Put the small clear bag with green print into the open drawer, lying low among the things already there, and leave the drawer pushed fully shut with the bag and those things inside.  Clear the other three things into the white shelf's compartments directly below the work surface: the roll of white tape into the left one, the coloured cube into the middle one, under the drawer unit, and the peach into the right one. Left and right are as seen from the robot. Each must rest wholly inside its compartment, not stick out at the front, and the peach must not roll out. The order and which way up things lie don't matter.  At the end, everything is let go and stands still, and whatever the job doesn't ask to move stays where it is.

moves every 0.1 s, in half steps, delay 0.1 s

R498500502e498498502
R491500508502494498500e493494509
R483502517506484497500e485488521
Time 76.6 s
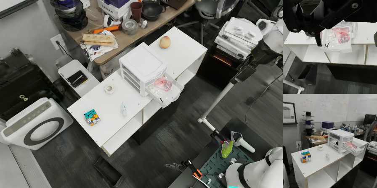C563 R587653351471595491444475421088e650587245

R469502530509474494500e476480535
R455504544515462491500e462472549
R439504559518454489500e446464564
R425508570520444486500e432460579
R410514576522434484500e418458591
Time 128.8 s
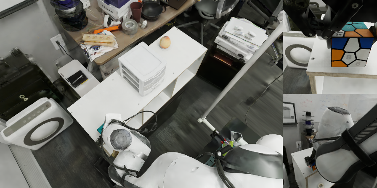C563 R457729318469590531433503426058e557608251

R590488432494472499490
R592496446494474501490
R589508473494480501490
R585516498496486503490
R573522526497494505490
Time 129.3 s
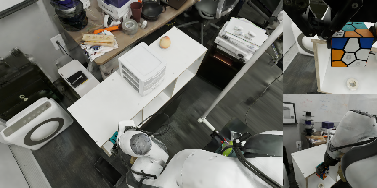C563 R473733308469592524444502417058e565599257

R564526542
R555528549499502506490
R550528552499504506490
R546530553499506506490
R543534551501504506490
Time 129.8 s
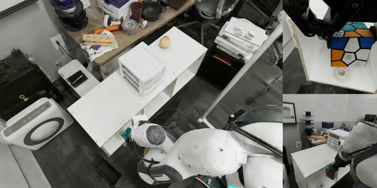C563 R486742317470593522443501418058e565598270

R544538555503504506490
R544544555503504506490
R542548556503504504490
R542550556503504504490
R540548556503506506490
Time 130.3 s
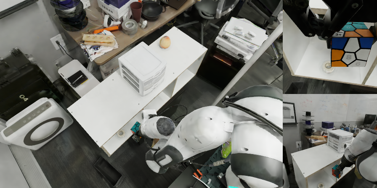C563 R497751328471593522440501420058e564601284

R538548556503506506490
R538550556501506506490
R538550554501506506490e505544586
R536550555501506506490
R532550557501506508490
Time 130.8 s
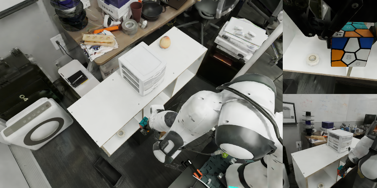C563 R508761338473594523437501423058e563608298

R529552562503506508490
R525554563503506508490
R523558563503506508490
R519560562503504508490
R515562562503504508490
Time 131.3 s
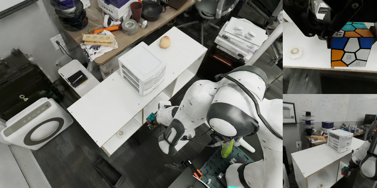C563 R518771348475594524433501426058e565617311

R513564565503504508490
R509568565504506510490
R507570566506506509490
R505574564506506509490
R501578563506504509490
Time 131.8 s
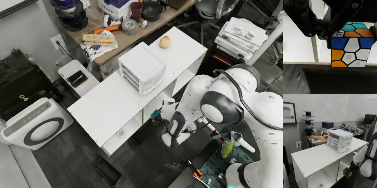C563 R525783359476594525430501429058e567628322

R497580563508504509490
R493582566508504511490
R486580571510504510490
R481578576510504512490
R468566585512504512490
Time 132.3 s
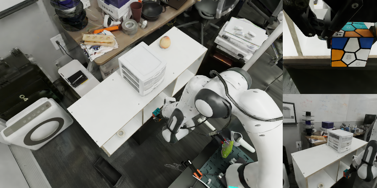C563 R528798368475593526428500431058e569643330

R455554591515502514490
R458534572514500512490
R450518565514500512490
R449508557512500512490
R452500551512498512490
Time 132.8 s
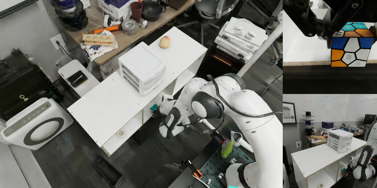C563 R524806379472591531426500432058e570655333

R453502547510498510490
R458504540510498509490
R461508535508500509490
R465508530507500507490
R470508523505498507490
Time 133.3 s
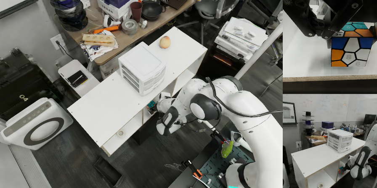C563 R519807386469588535426501432058e570659333

R472510517505498505490
R474512515503498506490
R476516512
R476516512
R477512510
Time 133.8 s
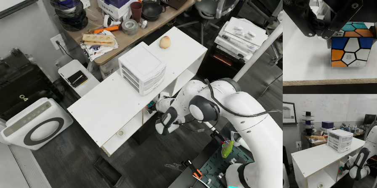C563 R517809388468588536426501432058e570663333

R479506510
R481502507
R483502505
R484502503501500504530
R484502503501500504530
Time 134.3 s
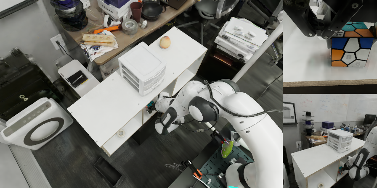C563 R516810389467587536426501432058e570665332

R486502502501500504530
R490500502500500502522
R496500501500500502512
hold
hold
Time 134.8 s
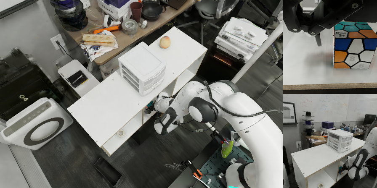C563 R514810389466587536427500432088e570666332

hold
hold
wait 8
R514494485500500498500
R528492473497500496500
R549488453493500493500
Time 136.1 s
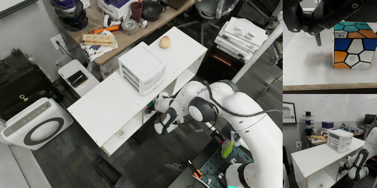C563 R514810389466587537427500432088e570665333

R564482438490500490500
R576468432488500488500
R582458431488502488500
R587438440488504488500
R593424450488506488500
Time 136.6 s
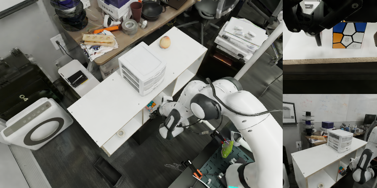C563 R524810379469589533426499432088e571660334

R595394476490514488500
R597368496490518490500
R598346518492522489500e548326486
R577378513492518491500
R577376513490520490500
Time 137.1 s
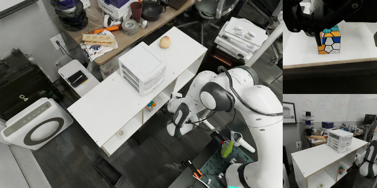C563 R537794379474591532421499439088e577642335

R575372513490518491500
R580360519491520493500
R584348526493520495500
R588340529493520495500
R588338529495520497500
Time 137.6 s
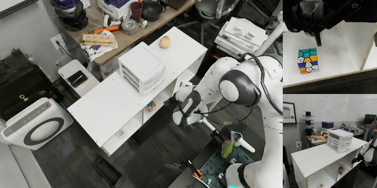C563 R548772387479592534415500448088e586621331

R586340530498518498500
R584342528498518498500
R582344529498516500500
R573348536500514500500
R564352544502512502500
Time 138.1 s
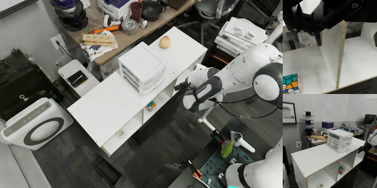C563 R562745398482591538410500457088e599601320

R543372549502506502500
R524392555502502502500
R505420562502496502500
R490438573502494502500
R477458581502490502500
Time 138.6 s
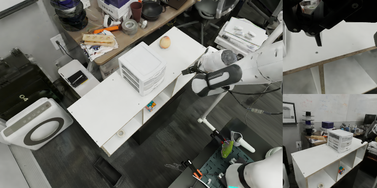C563 R568724410482588543408500461088e607591310

R468470587502488500500
R459484592502486502500
R452496598502486502500
R450502600502484502500e490548563
R449506602502484502500
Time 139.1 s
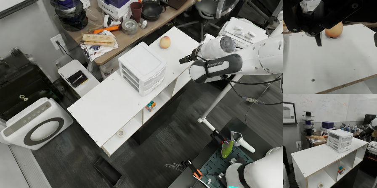C563 R563717424478586546410500456088e609594314

R447504603503484504500
R445502603503486504500
R444502601503486506500
R448502596503488504500
R456504576501490504500
